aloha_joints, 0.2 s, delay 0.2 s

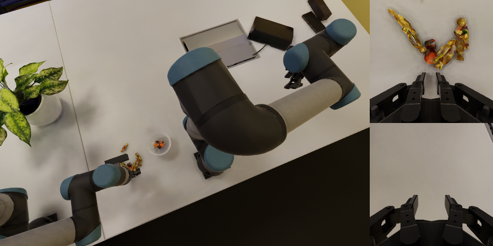R joints -356 -94 114 -110 -90 -140, 177 -843 221, 0 -1 -100, 83 -56 0, 46. L joints -184 -76 129 -143 -90 -93, 85 -31 29, 0 -1 -100, -6 -100 1, 18. Camera -19 -266 941, 26 -11 -96, -39 -92 0
[-3.214, -1.330, 2.252, -2.497, -1.573, -1.622, 0.22, -6.207, -1.646, 1.987, -1.916, -1.573, -2.446, 0.54]

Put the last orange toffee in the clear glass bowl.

[-3.133, -1.299, 2.235, -2.513, -1.573, -1.541, 0.06, -6.207, -1.646, 1.987, -1.916, -1.573, -2.446, 0.54]
